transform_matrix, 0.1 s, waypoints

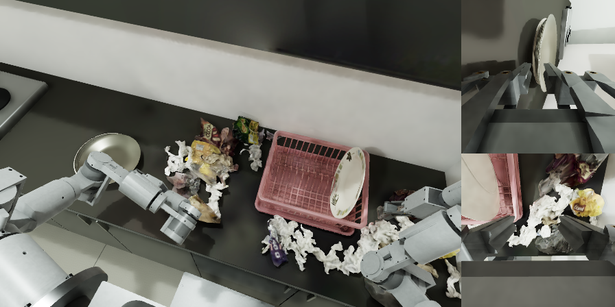R 446 -372 212, 15 0 -99, 1 -100 0, 67. L 377 493 70, 29 86 -42, 13 40 91, 21. Camera 15 -10 981, 53 18 -83, 33 -94 0
right matrix: 0.988 0.012 0.155 0.446 0.011 -1.000 0.001 -0.372 0.155 0.000 -0.988 0.212; gripper: 0.067
left matrix: -0.946 0.134 0.295 0.377 0.324 0.399 0.858 0.493 -0.003 0.907 -0.421 0.070; gripper: 0.021

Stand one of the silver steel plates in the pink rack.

right matrix: 0.987 0.016 0.159 0.448 0.016 -1.000 0.002 -0.372 0.159 0.001 -0.987 0.215; gripper: 0.068
left matrix: -0.945 0.135 0.298 0.376 0.327 0.399 0.857 0.494 -0.003 0.907 -0.421 0.069; gripper: 0.023
